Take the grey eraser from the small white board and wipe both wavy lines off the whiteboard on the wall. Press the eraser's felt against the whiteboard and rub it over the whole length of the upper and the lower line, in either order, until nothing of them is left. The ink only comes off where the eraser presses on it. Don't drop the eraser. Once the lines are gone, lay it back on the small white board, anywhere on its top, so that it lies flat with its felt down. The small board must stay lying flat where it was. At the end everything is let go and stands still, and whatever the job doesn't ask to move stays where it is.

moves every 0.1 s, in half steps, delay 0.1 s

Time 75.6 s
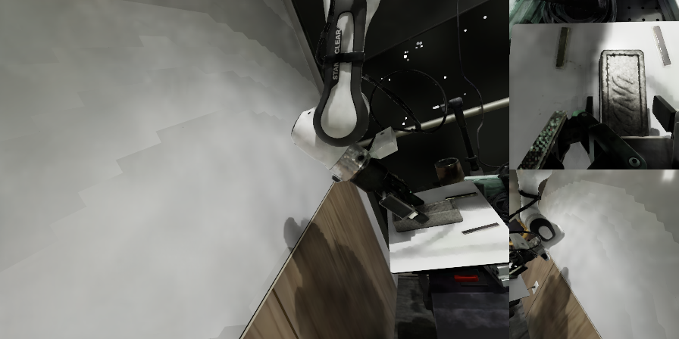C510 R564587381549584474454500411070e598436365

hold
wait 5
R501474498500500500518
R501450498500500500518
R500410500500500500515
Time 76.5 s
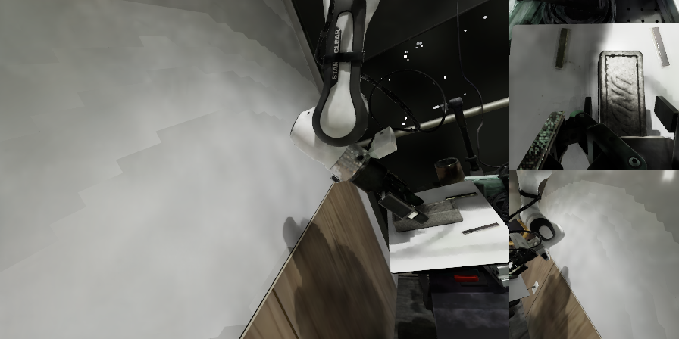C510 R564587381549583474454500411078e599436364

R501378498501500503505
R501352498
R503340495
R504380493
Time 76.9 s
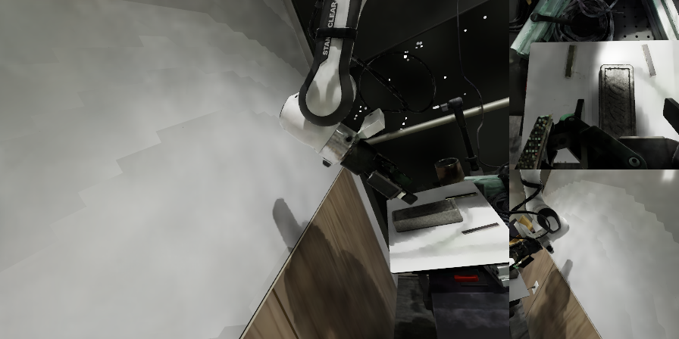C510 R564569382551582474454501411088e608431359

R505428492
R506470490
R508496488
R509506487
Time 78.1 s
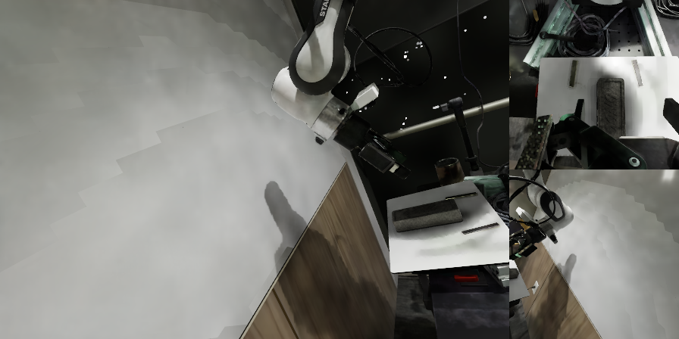C510 R565560380549583474454499411088e616428355

hold
hold
hold
hold
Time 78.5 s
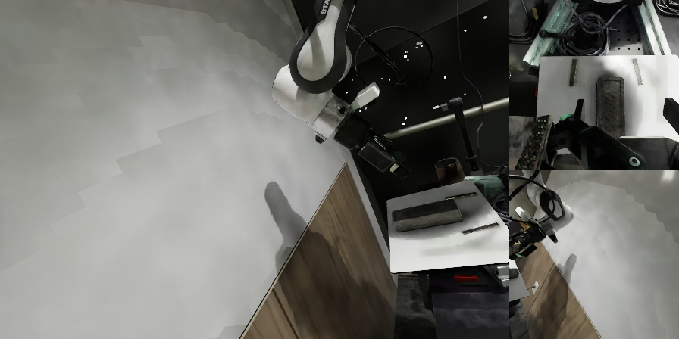C510 R564559380548584474454499411088e616428354

hold
hold
hold
hold
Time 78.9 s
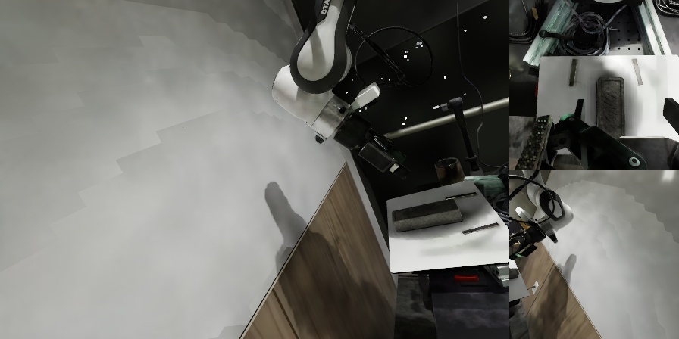C510 R565560380548584474454499411088e616428354

hold
hold
hold
hold
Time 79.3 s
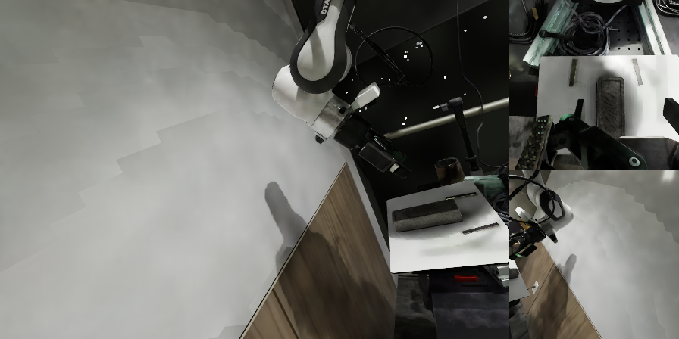C510 R565560380548584474454499411088e616428354

hold
hold
hold
hold
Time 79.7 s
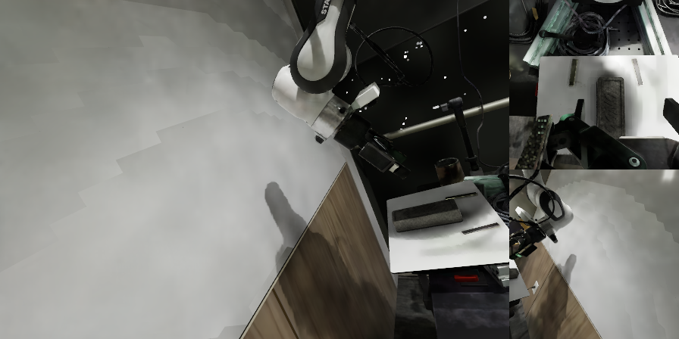C510 R565560380548584474454499411088e616428354

done
